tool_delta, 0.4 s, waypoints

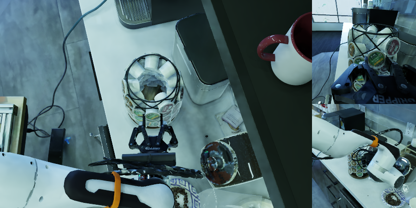R -9 944 225, -3 22 97, 100 -3 3, 48. Camera 1157, 0 96 27, 100 0 0

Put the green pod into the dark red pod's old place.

R498517504521501500490
